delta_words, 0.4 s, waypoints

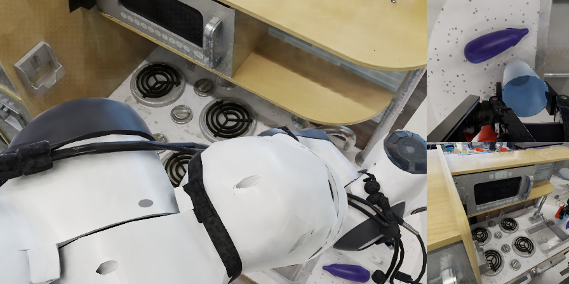R 258 853 295, 1 100 0, -83 1 55, 48. Camera 911, 0 86 51, 100 0 0

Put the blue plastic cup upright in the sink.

R left 90 up 25 away 6 tipleft 1 close 40
